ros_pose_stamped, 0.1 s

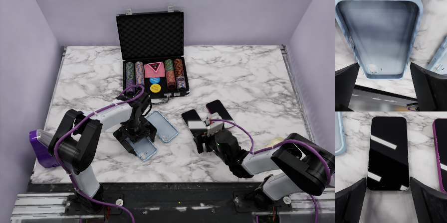R 259 -110 23, 81 40 -43, 45 -89 0, 71. L 220 137 18, -5 -4 -100, 65 -76 0, 85. Camera -162 45 954, 50 -1 -87, -2 -100 0
right_pose: {position: {x: 0.2588, y: -0.1098, z: 0.0233}, orientation: {x: -0.822, y: -0.194, z: -0.522, w: 0.123}}
right_gripper: {position: 0.0715}
left_pose: {position: {x: 0.2199, y: 0.1365, z: 0.0178}, orientation: {x: 0.937, y: 0.348, z: -0.029, w: 0.010}}
left_gripper: {position: 0.0853}

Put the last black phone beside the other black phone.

right_pose: {position: {x: 0.2558, y: -0.1190, z: 0.0196}, orientation: {x: -0.823, y: -0.186, z: -0.526, w: 0.112}}
right_gripper: {position: 0.0866}
left_pose: {position: {x: 0.2217, y: 0.1390, z: 0.0119}, orientation: {x: 0.940, y: 0.341, z: -0.021, w: -0.001}}
left_gripper: {position: 0.0866}
